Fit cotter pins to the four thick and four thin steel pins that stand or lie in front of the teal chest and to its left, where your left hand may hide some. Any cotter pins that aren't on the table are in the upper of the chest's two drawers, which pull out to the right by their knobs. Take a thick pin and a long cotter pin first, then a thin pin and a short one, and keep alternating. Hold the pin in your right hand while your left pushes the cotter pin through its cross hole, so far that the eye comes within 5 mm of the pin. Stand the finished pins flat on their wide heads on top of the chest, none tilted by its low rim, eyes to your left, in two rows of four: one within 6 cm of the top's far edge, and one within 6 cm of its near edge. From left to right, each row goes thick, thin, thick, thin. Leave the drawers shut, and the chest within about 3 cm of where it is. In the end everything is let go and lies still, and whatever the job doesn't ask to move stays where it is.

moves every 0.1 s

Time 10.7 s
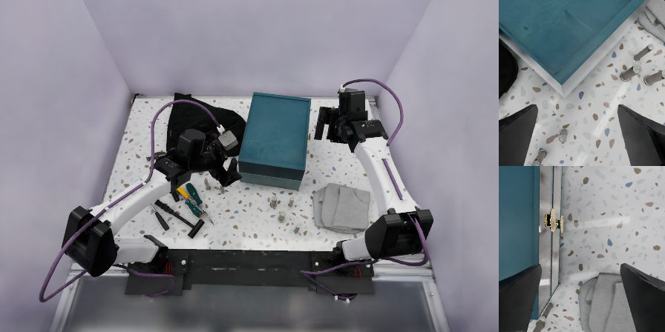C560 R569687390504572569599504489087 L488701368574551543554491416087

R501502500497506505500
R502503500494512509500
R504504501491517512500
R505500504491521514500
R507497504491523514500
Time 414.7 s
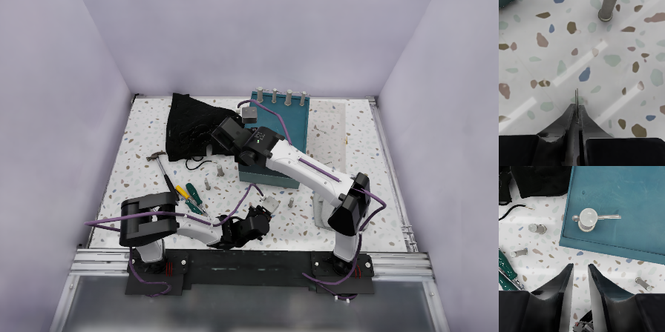C560 R499687372497571570600500504017 L514742335552559562577499436002

L493507497499501504500
L494507497499501504500
L494507497499501504500
L494507497499501504499
L494507497499501504499
L494502497499501504499
L493497497499501504499
L488485497498501503499
L484472497497501502499
L474465494496502500499
L471461493495502496499
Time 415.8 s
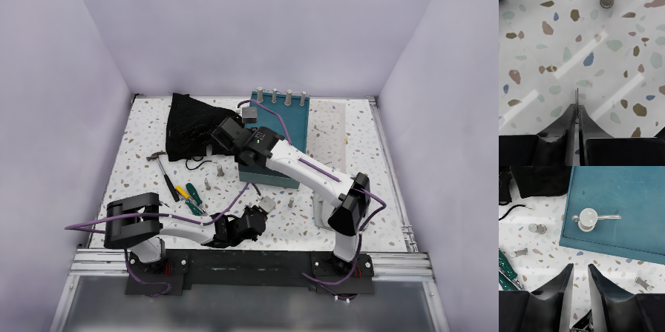C560 R499687372497571570600500504017 L508737332552564557575499434002

L466463493495502495499
L463469493494502495499
L462473491493503495499
L461475490493503495499
L473481493495502496499
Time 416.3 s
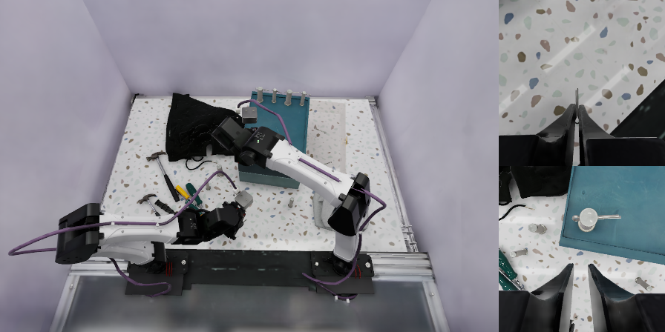C560 R499687372497571570600500504017 L493727329557565550573489432002

L473482492495503496499
L470483492495504497499
L462480491494504496499
L473480493496504496499
R496503495503497501510 L472482490495505497499
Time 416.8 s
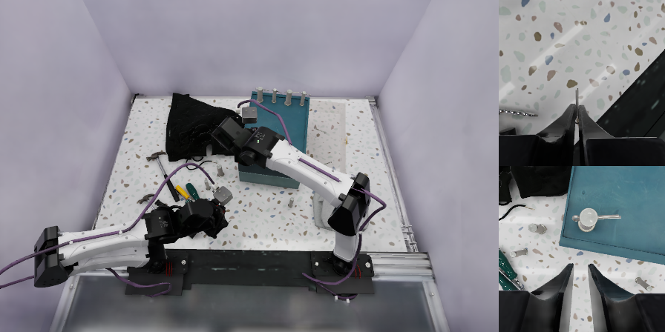C560 R499687372497571570600499504019 L481721326562565544570480432002

R491506491506494503510 L469485488494506498499
R486508487509491504507 L462481487493506497499
R485498492509493505500 L473479490496505496499
R479499494512493507500 L474478487496507496499
R477504493514492507500 L473476485495509496499
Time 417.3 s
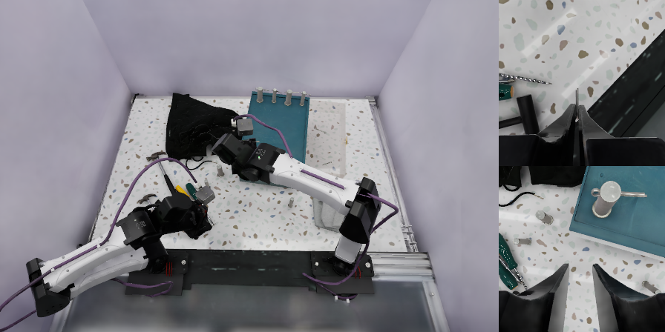C560 R495693366488567573599501515027 L467720323562570536569474433002

R479512490514492505500 L472470488497509494499
R473514491516490506500 L475467489499508493499
R467513497517489509500 L482471484499513494499
R470511502516491509500 L487476483500513494499
R467512505515490510500 L495478487502512494499
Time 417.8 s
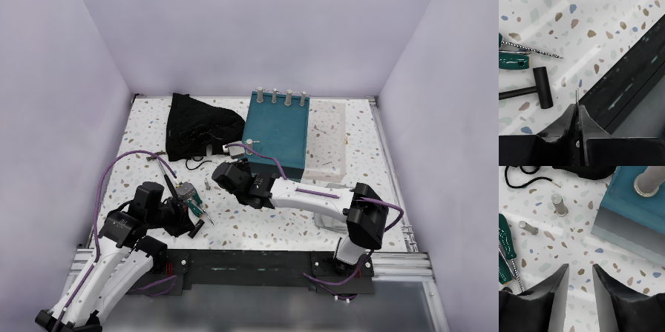C560 R489705360476558577595499531027 L456714321563571532570466437002

R464511507516490511500 L503482490504512495499
R465514507515490510500 L507483493505511496499
R464520507514488510500 L506483498506507496499
R462526508513487509500 L506483501506505496499
R465527508511487508500 L505482503507504496499
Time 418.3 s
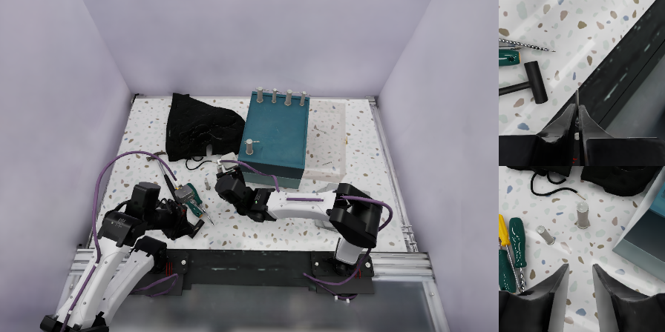C560 R480715361461545580590500543027 L456713319567570526564464432002

R464529507510485508500 L505484503506503497499
R463527507510483510500 L503490503504501498499
R466522506510484510500 L502496502
R470522506509484509500 L500499502
R474516509508487509500 L500499502
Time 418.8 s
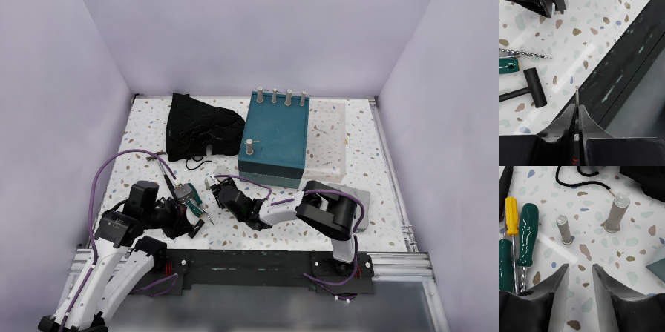C560 R471729361445537575581500559027 L457710319569568527561466429002

R477512510508488509500 L500499502
R480511508507490508500 L500499502
R485508506505492506500 L500500502
R487506505505494505500
R489505506504495505500
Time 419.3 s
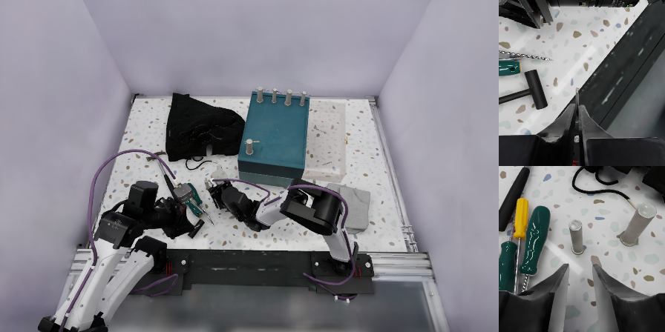C560 R466733363436529571574500567027 L457710319569567528562466429002

R491508506504496504500
R492510506503496503500
R492510506503496503500
R492509506503496503500
R493507506502497503500
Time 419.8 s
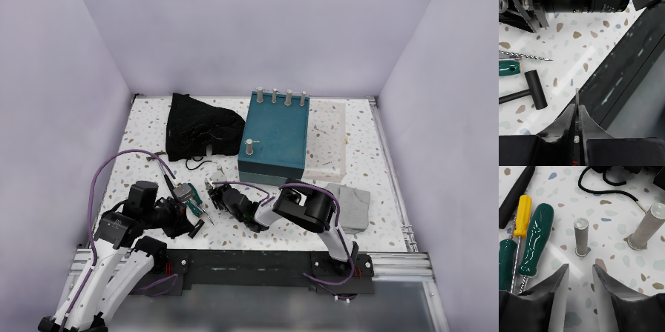C560 R465737363433527569571499570027 L457710319569567528562466429002

R494504506502498503500
R495500506502499503500
R495499506501499503500
R496501506
R496502505
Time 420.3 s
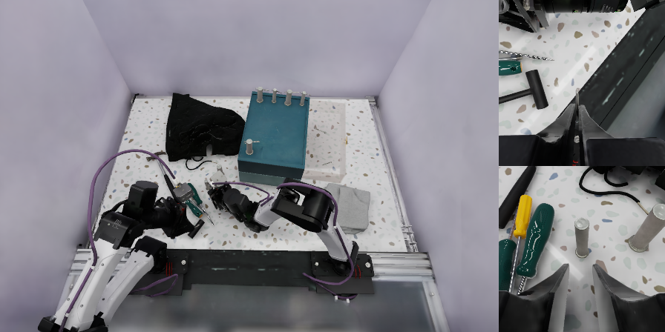C560 R464737364432526569571499571027 L457710319569567529562466429002

R496501505
R496499503
R495495502
R496494502
R498496501
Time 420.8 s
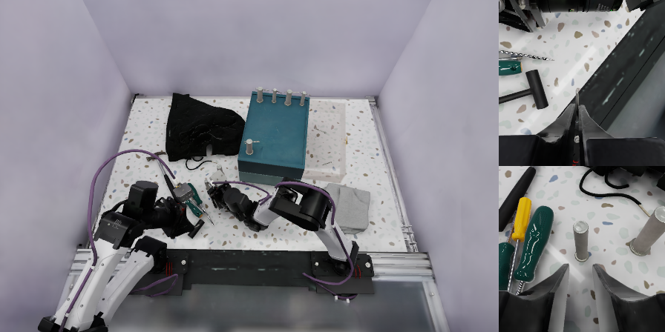C560 R463737365431524568570500571027 L457710319569567529562466429002

hold
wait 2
R496502505
R491503510
R487505513
R488509513
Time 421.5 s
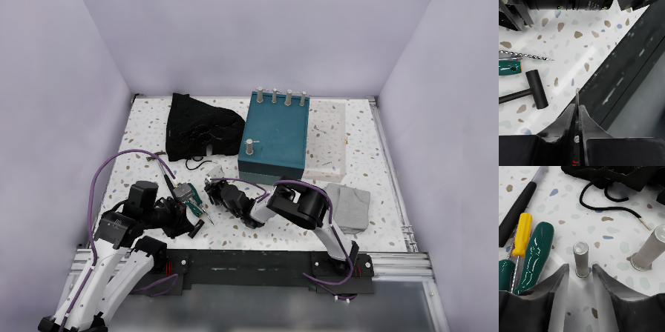C560 R460736369431521569571501570027 L457710319569567528562466429002

R494512506499500497500
R499511501499500496500
R502509498499500496500
R502508498499500497500
R501507498499500497500
R501507498499500497500
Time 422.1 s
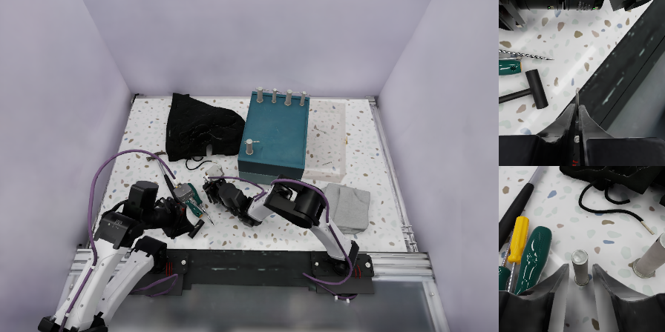C560 R459737370431522569571501570027 L457710319569567528562466429002

R501507498499500497500
R501505498
R500503498500499499473
R500501499500500499473
R499500499500500500484
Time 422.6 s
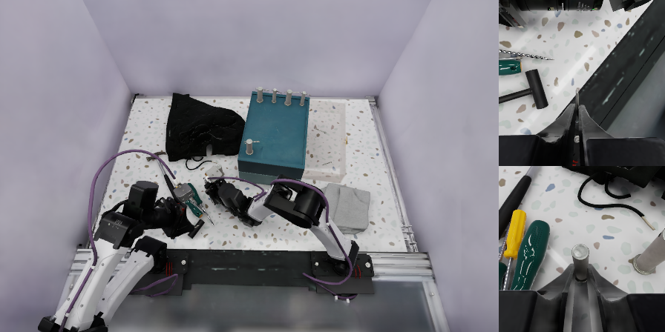C560 R459739370432524569571500570013 L457710319569567528562466429002

R499500499500500500487
R499500499500500500487
R500500499500500500487
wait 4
R505487498500502502490
R510475495500504504490
R522467489500508506490
R532460483501512508490
R535453479502514511490
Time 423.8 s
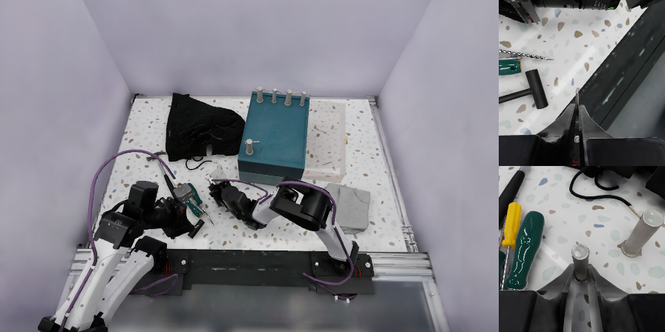C560 R465736366436525573575499566014 L457710319569567528562466429002

R524458486502512511490
R526461488503514512490
R531464487503516513490
R540465481503518513490
R532465485503515513490
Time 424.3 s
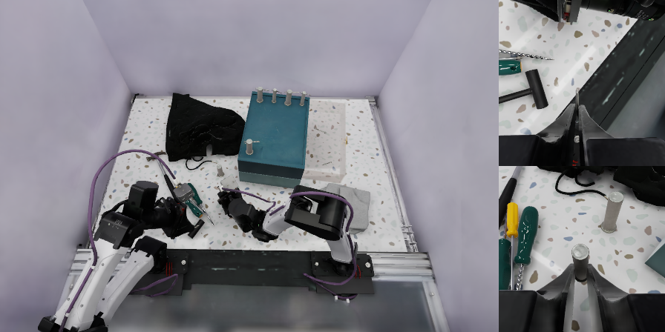C560 R475729358446521581583500556014 L457710319569567528562466429002

R531460487504515515490 L506497505497503498499
R534460488504516516490 L512495510493506497499
R542463484503517515490 L518492515491509495499
R534467488502515514490 L517489515494508495499
R535468488502516514490 L525479522497510492499
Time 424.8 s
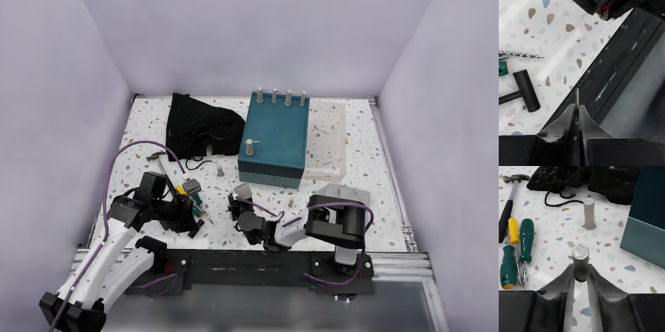C560 R485719351456512589590507544014 L460712321569571514558456432002

R540472489501518514490 L532473526497511490499
R544477487501519512490 L537472528495512490499
R540479488501519511490 L540474529494513491499
R535483492502519509490 L542473527494512490499
R534489494502519506490 L543471528494511490499
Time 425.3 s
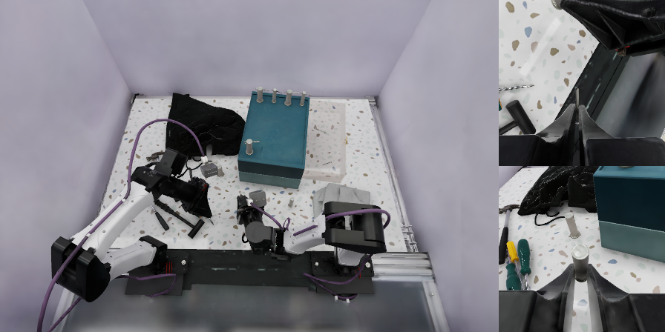C560 R494711346472505596595516527014 L472708330573568495547444432002

R529494497502514504490 L533474521497508491499
R522495498501510504490 L530476519495508491499
R516495501501506504490 L526477516494508492499
R512496500500504503490 L526477516492509492499
R509497500500502503490 L522480512492509493499
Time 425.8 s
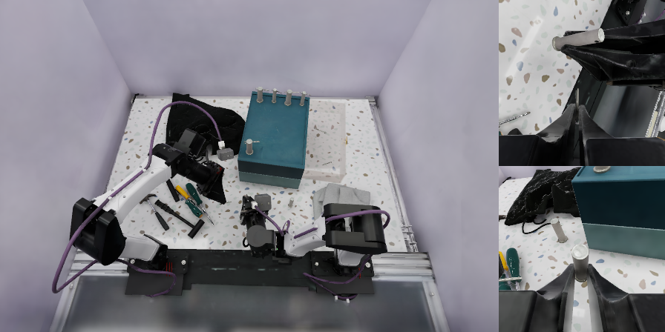C560 R498710345481503598597518518014 L482703339576563483539436434002

R509498499 L516483505494508494499
R507498499 L513484502494508494499
R504498499 L512485501494508495499
R501498500 L512486501493508495499
L511487501493507495499
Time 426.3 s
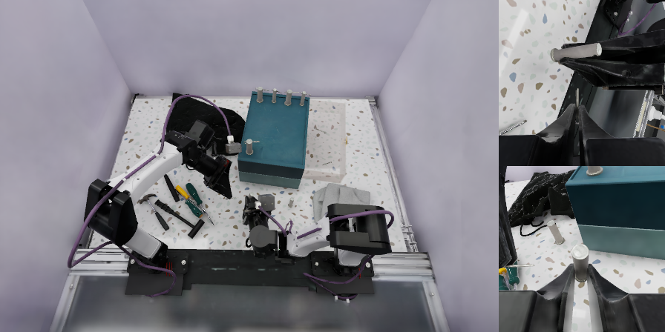C560 R500710345482503598597519517014 L487701342575560474533431436002

L510487500494507494499
L510486500494507494499
L509486500495506494499
L507487498496505495499
L504488497497504496499
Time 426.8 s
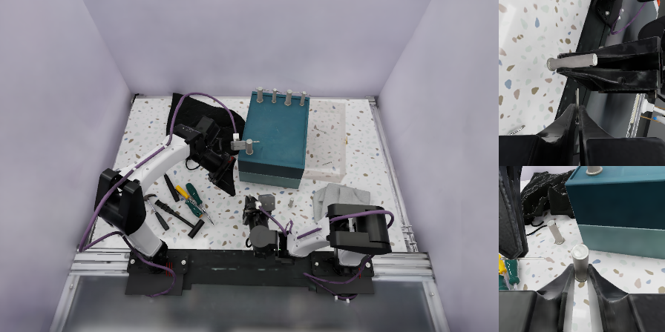C560 R500710345482503598597519517014 L489701343575557467528427438002

L503488496498503496499
L503488498499502496499
L504489498499502496499
L503491499499502496499
L502494499
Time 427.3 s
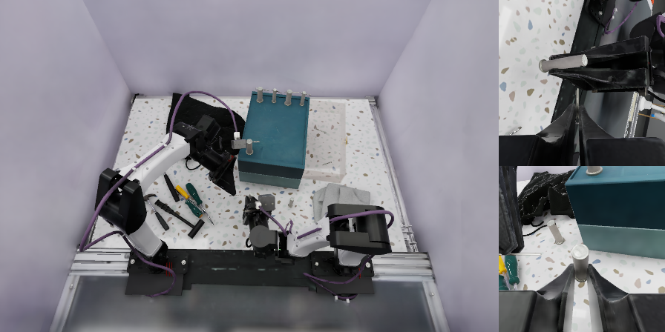C560 R500710345482503598597519517014 L490698343576554465525426438002

L501498499
hold
hold
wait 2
L504501501500498501499
L508502502
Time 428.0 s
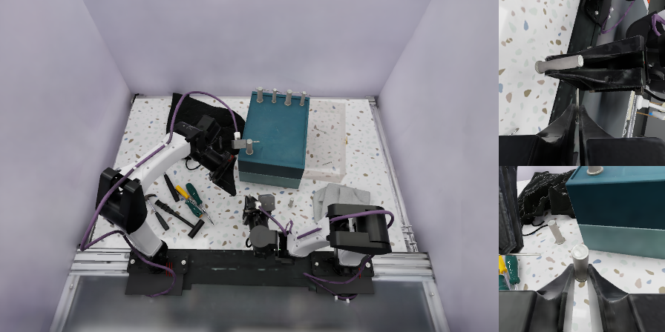C560 R500710345482503598597519517014 L490698342576553464524424439002

L510502502501497501499
L509503502501497501499
L508503504501496502499
L508504503501496502499
L508505503501496503499
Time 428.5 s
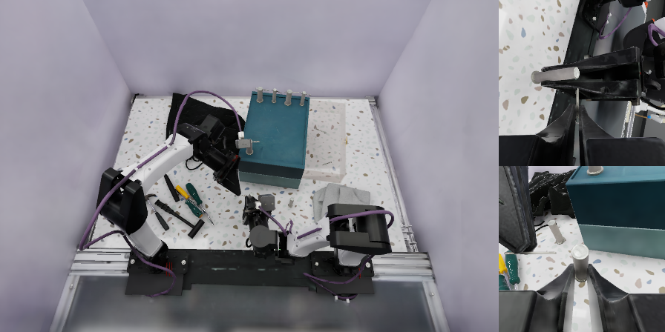C560 R500710345482503598597519517014 L494697342577553464524424439002

L507506503501496503499
L503506503501496503499
L500507503501496503499
L498507503501497503499
L498508502501497503499
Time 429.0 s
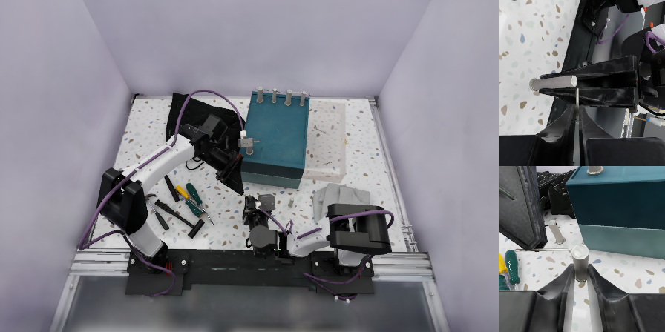C560 R500710345482503598597519517014 L496697342578552465524424440002

L497508501501497504499
L497507501501498503499
L498503500
hold
hold
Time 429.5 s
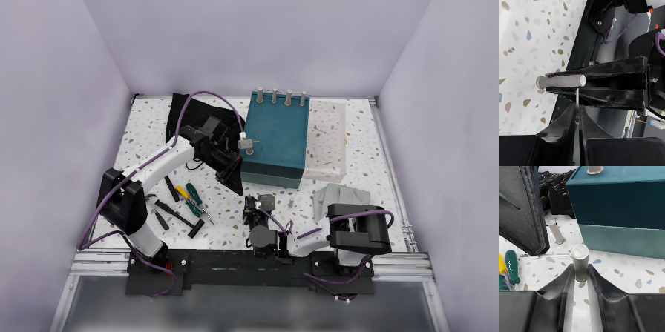C560 R500710345482503598597519517014 L495699343577555467528425440002

hold
hold
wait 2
L503501500
L505501500
L505501501
